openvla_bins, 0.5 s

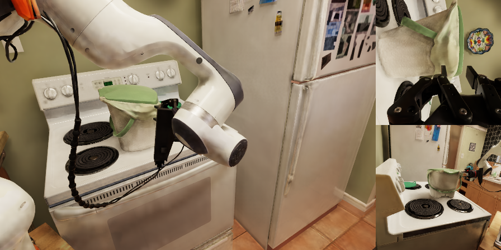R -101 -39 719, -62 -30 72, 12 -95 -29, 38. Camera 457, -5 -90 -43

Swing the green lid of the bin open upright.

132 129 132 133 127 136 109
